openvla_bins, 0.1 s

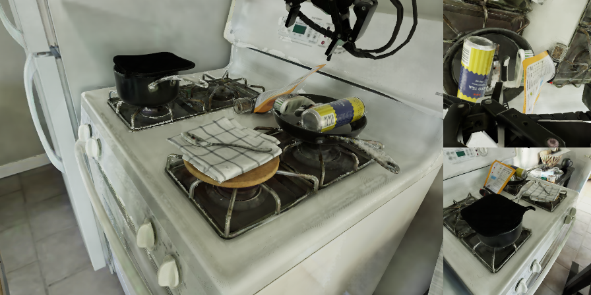R 155 -193 519, -13 53 84, -68 -66 31, 88. Camera 351, 4 -85 -53

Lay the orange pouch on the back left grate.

132 127 132 130 126 130 254
